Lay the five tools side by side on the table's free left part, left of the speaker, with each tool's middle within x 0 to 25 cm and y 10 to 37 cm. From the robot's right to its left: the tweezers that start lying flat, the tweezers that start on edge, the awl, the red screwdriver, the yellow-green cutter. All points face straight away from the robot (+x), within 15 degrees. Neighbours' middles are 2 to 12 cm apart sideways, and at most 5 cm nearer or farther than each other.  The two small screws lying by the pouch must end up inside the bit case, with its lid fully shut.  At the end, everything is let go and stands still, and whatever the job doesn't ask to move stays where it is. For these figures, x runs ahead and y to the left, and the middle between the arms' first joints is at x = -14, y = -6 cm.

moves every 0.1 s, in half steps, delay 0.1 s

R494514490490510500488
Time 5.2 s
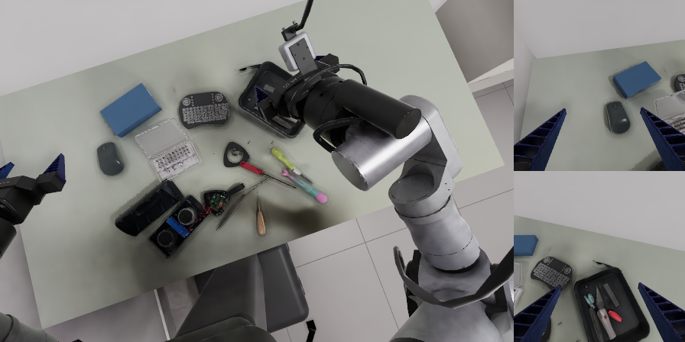C583 R508622315454558568582497558103e573595215 L385627271488560579599498516103e407620166

R488528481480522499488
R471544465465534500471
R463558455455544500477
R458558451453546497466
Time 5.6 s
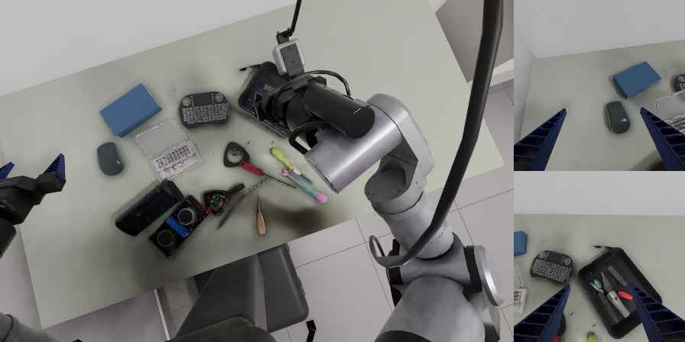C583 R507631309470572563593507537075e566599221 L385627271488560579599498516103e407620166

R460560452453546497476
R461564454453546499466
R462568452451546499476e434500557
R469568458451548497480e442490554
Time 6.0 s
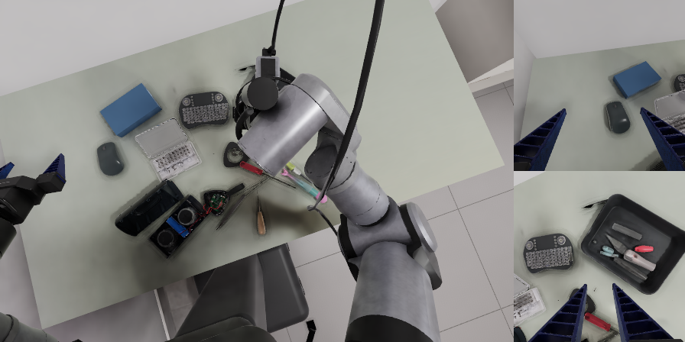C583 R499645298489591540599513497030e549604234 L385627271488560579599498516103e407620166

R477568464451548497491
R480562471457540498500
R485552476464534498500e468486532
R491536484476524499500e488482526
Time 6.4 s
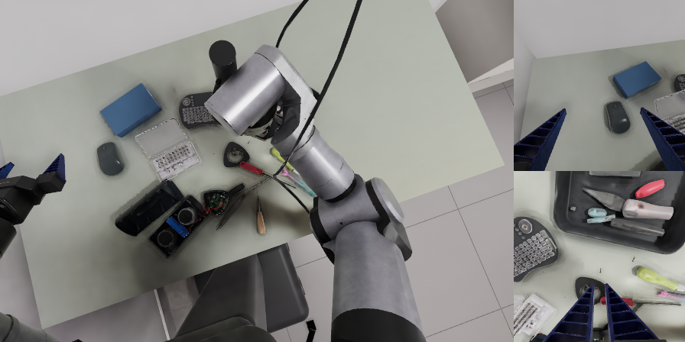C583 R494658291499600510592505462016e538603242 L385627271488560579599498516103e407620166

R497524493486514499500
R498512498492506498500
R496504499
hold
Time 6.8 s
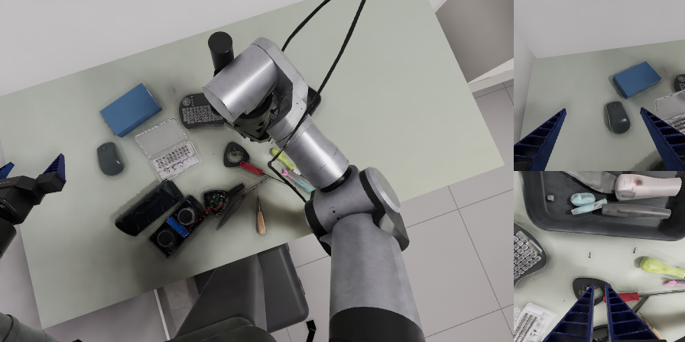C583 R494662289500600500588500453016e536601246 L385627271488560579599498516103e407620166

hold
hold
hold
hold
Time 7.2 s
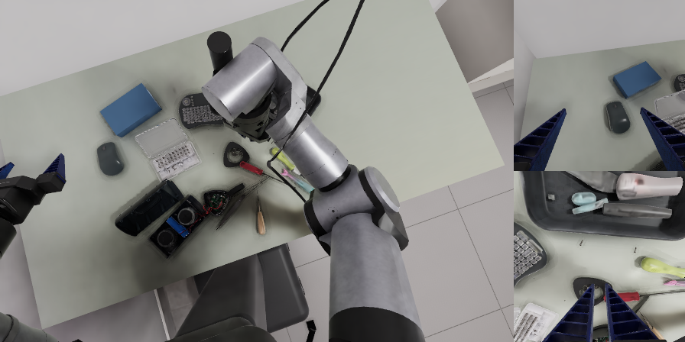C583 R493662289500600500589500454016e535601246 L385627271488560579599498516103e407620166

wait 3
R500500518500520500500
R497500538500538500500
R498498555502548500500
R499498559502552500500e490468533
R500498545500540500500e501468531
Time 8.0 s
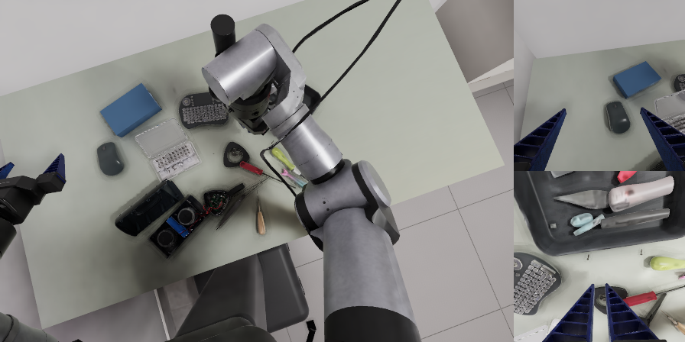C583 R492662297500600500572500430016e532599249 L385627271488560579599498516103e407620166

R505500530500524498500
R501502513500510500500
R501500504
hold
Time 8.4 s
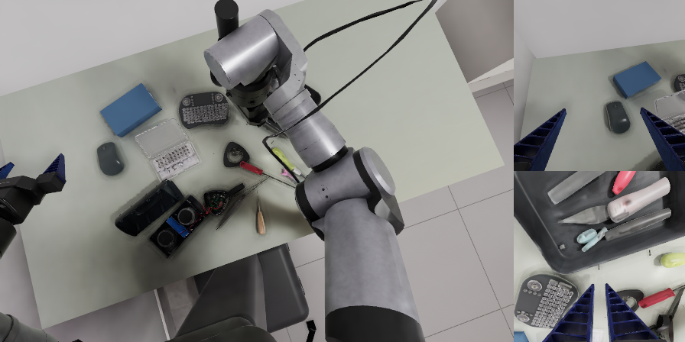C583 R493663302500600500560499420016e531595253 L385627271488560579599498516103e407620166

hold
R502514502
R502532502500502500500
R502544500
R503550497500504500500
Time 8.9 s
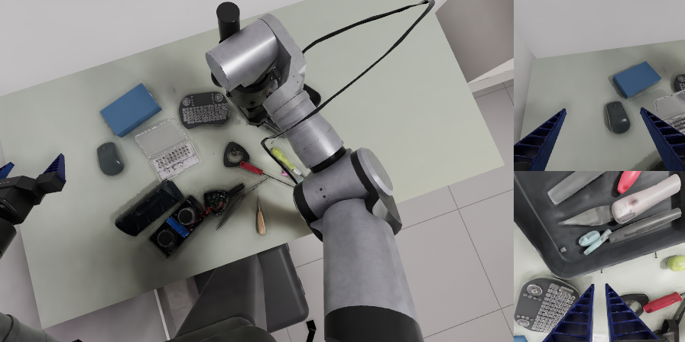C583 R492666303500600500559500420016e531595252 L385627271488560579599498516103e407620166

R505540497e504502499
R505532495e503496503
R506518499
R502508500
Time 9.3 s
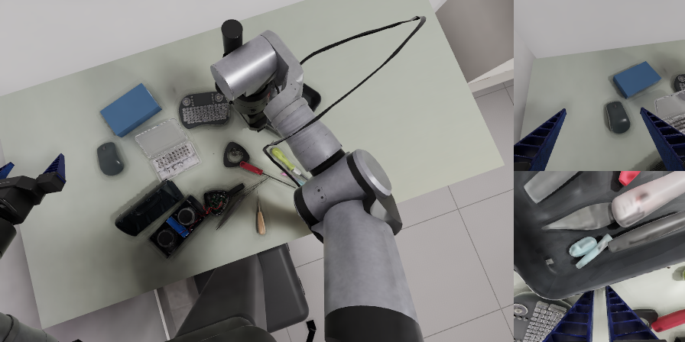C583 R492674303499600500558500419016e531596252 L385627271488560579599498516103e407620166

R502504500
R500504498
hold
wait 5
R500504498500500498483
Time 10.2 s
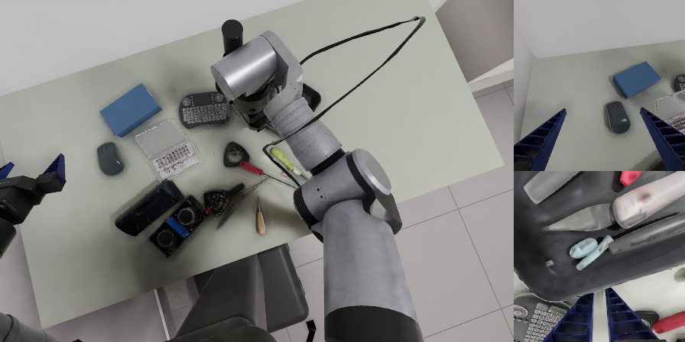C583 R492674303499600500558501419016e530596252 L385627271488560579599498516103e407620166

R500504498500500498483
R500490500500496500500
R500474498
R502446500504478499500
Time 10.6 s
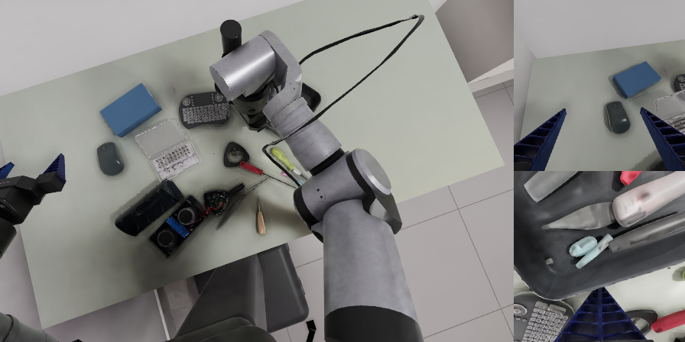C583 R492673302500600500559500419001e531596252 L385627271488560579599498516103e407620166

R500426502509460498500
R471436485511442496500
R442450466513430497500e513480513
R418474446515428497500e502486511
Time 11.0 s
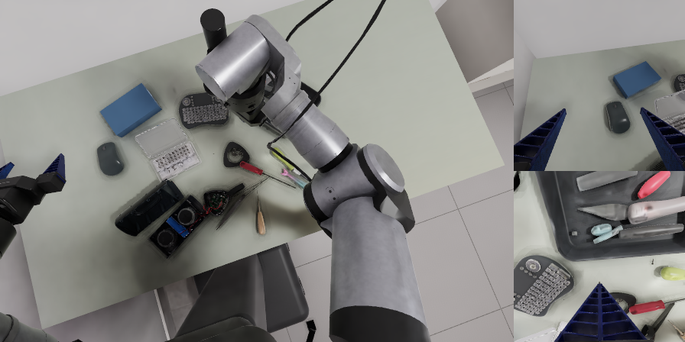C583 R489661300501600506582503443001e533594253 L385627271488560579599498516103e407620166

R409492440515428495500
R401500432513428497500
R400496436515428497500
R400498434515430497500e452490514
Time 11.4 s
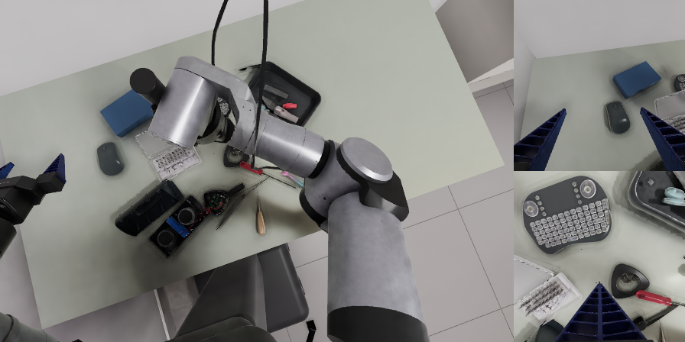C583 R469659287497599516600504494001e529593254 L385627271488560579599498516103e407620166

R400500434513432497500e445484514
R431514453511446496500
R455524471509464498500
R484528488505484497500
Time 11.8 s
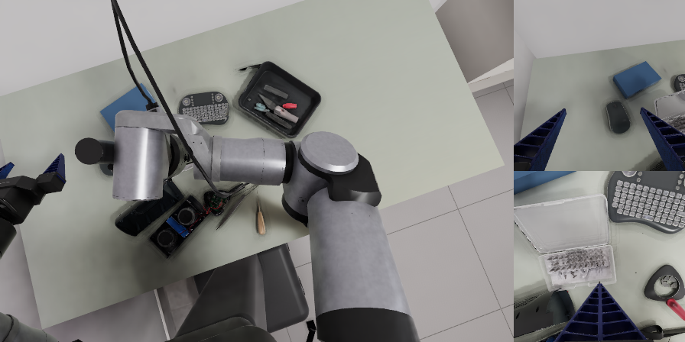C583 R451661276490597521593501537001e520592256 L385627271488560579599498516103e407620166

R497526497
R503514503
R504506499e503492505
R502500500e503492507
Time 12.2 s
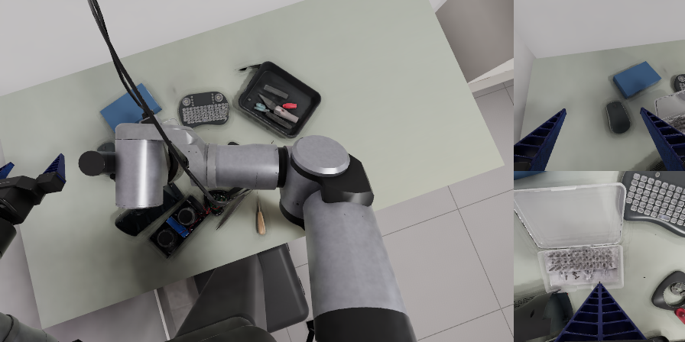C583 R450665274490597522591500541001e519593255 L385627271488560579599498516103e407620166

R502498502
hold
hold
R499512506500494500500
R498524508500488500500
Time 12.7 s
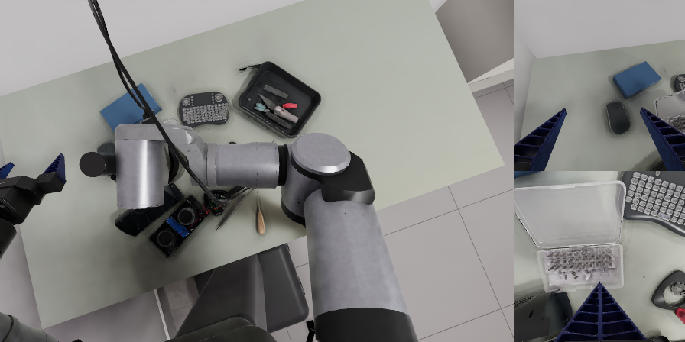C583 R450665275490597522591500542001e519592255 L385627271488560579599498516103e407620166

R503528505498492500500
R503526503
R504518501
R502512498
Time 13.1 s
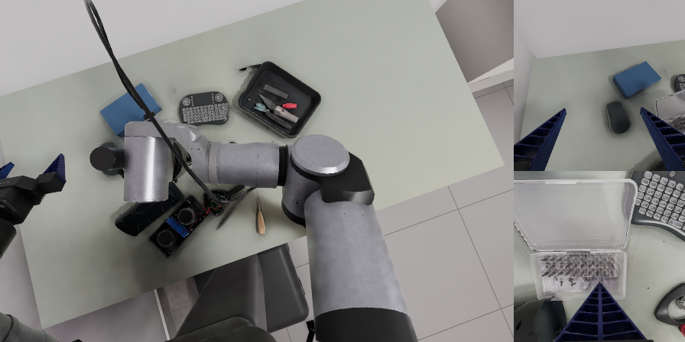C583 R450669276488597521588500547001e519593255 L385627271488560579599498516103e407620166

R500506498500500500514
R500504498500500500510
R500502498500500500505
hold
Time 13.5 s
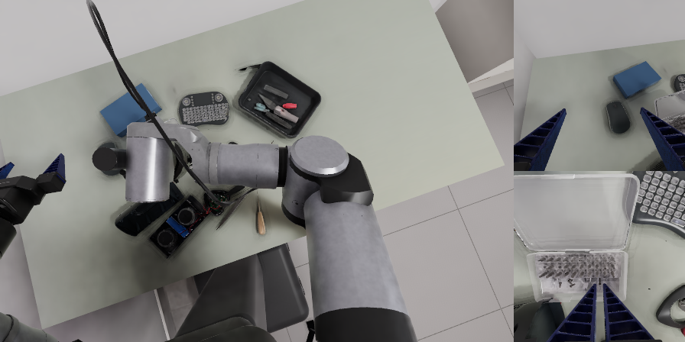C583 R450670276488597521588500547010e519593255 L385627271488560579599498516103e407620166

hold
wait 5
R500476500500504500500
R500452500498508500500
R528440513494528501500
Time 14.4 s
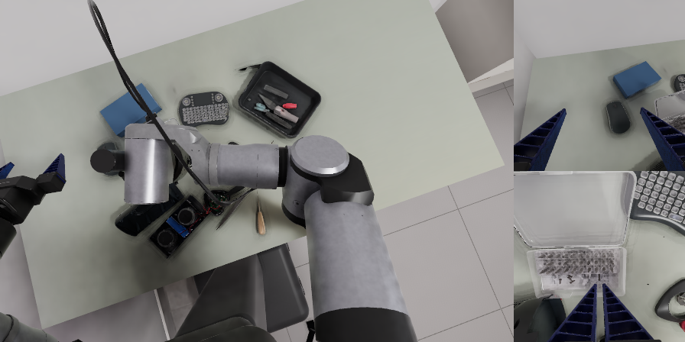C583 R450668275490597521589500545010e520593255 L385627271488560579599498516103e407620166

R561442520489548502500
R589468524489550502500
R601492525491546502500
R612502524490546500500
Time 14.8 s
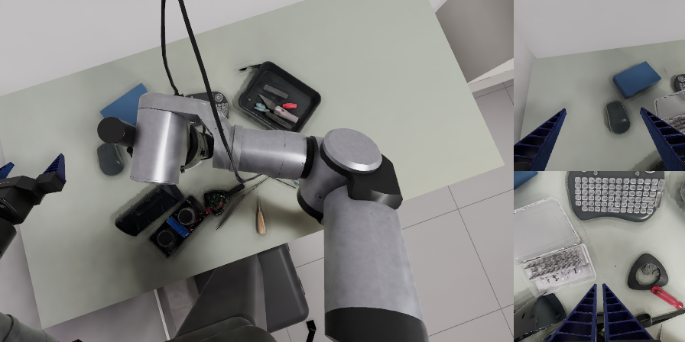C583 R464659279495598517599503514010e529590256 L385627271488560579599498516103e407620166

R611502526489546502500e586478493
R611502527489546502504e584470491
R611500527490546500500
R609500525489546502500
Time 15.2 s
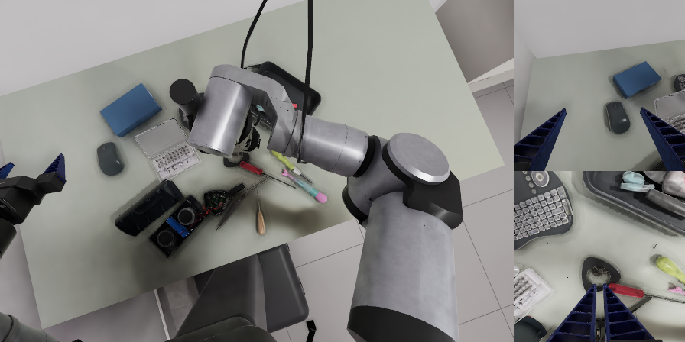C583 R488660284499600510598503480012e547586254 L385627271488560579599498516103e407620166

R611502527489544502500
R589514523490542500500
R564526517492542500500
R531530507494528501500
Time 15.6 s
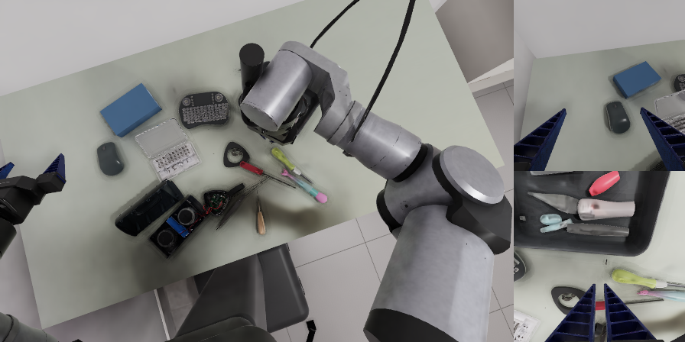C583 R508662289500600502587501450013e557584250 L385627271488560579599498516103e407620166

R512528503496516501500
R500514502498508502500
R504504501
hold
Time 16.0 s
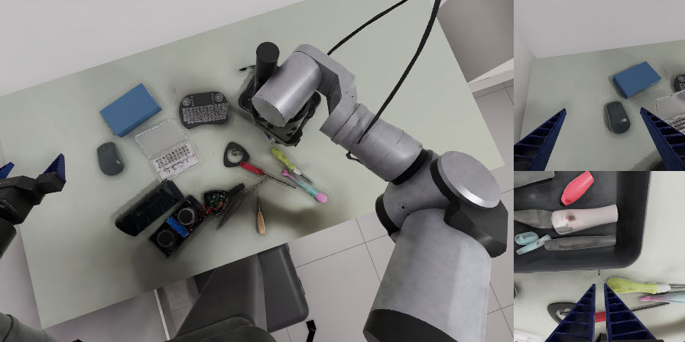C583 R510667289500600500581500441013e558585248 L385627271488560579599498516103e407620166

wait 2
R500518502
R499536504500504500500
R500538498
R502530498
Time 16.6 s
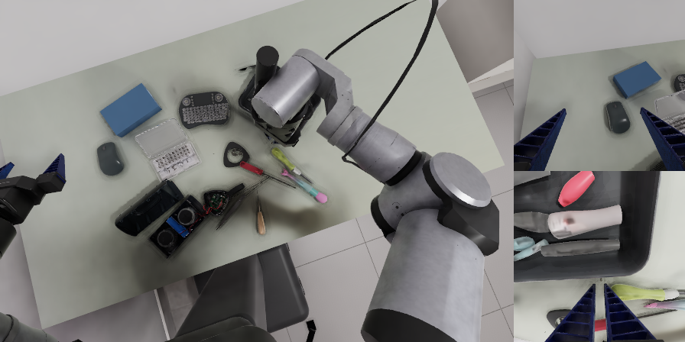C583 R510671290500600500580500440013e557587248 L385627271488560579599498516103e407620166

R502518498
R502512498
R500506500
hold
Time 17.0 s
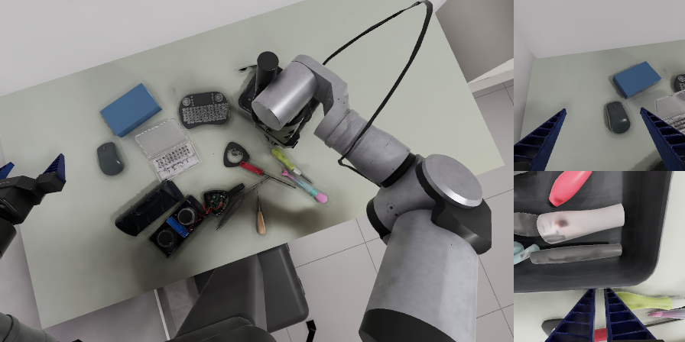C583 R510674290500600500579500439013e556588248 L385627271488560579599498516103e407620166

hold
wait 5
R500504498500500500486
R500504498500500500486
R500488498500498500500
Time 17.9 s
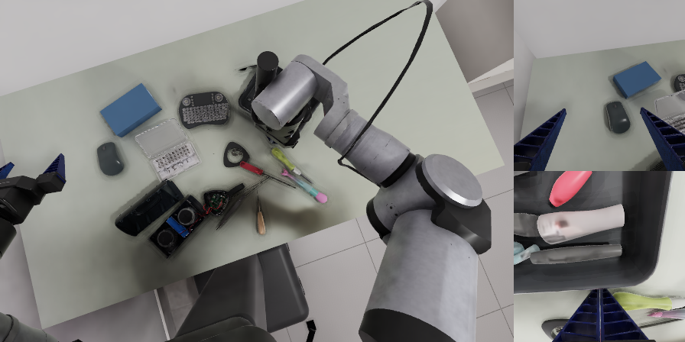C583 R510674290500600500579500439002e556588248 L385627271488560579599498516103e407620166

R502472498
R498444500504484499500
R495422503508468500500
R450432493512454501500
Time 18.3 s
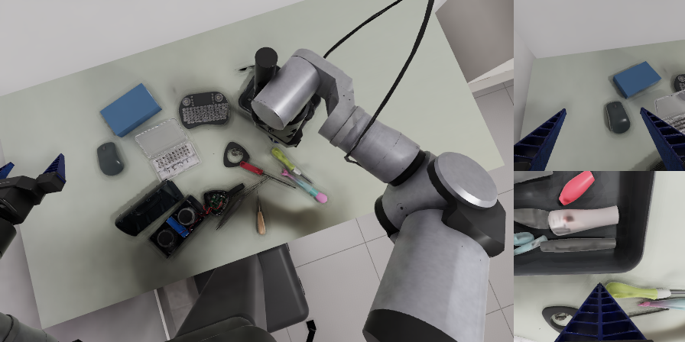C583 R511666289501600501584500446001e557586249 L385627271488560579599498516103e407620166

R411452484514448501500
R387476472512446501500
R387492474511448498500
R383498471511448498500
